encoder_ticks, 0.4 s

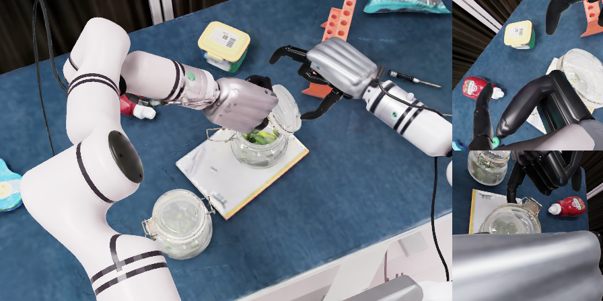R joints 51 -81 0 -104 -58 80 -13, 433 -99 182, 16 77 -62, 87 19 46, 96, tips -18 73 138, -28 154 143, -26 81 86, -41 79 74, -58 83 60. L joints -92 -84 7 -33 152 74 7, 462 -9 177, 61 -11 -78, -63 -67 -40, 103, tips 6 68 145, 15 157 148, 22 81 90, 34 79 73, 52 87 62. Camera -1 195 1030, 40 -16 -90, -38 -93 0
2633,1125,2044,860,1387,2956,1905,96,-18,73,138,-28,154,143,-26,81,86,-41,79,74,-58,83,60,1000,1088,2124,1677,3783,2888,2123,103,6,68,145,15,157,148,22,81,90,34,79,73,52,87,62

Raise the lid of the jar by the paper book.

2662,1169,2070,868,1411,2918,1933,103,-18,74,137,-28,154,143,-26,81,86,-41,79,74,-58,83,60,975,1108,2121,1638,3777,2859,2111,103,6,68,145,15,157,148,22,81,90,34,79,73,52,87,62
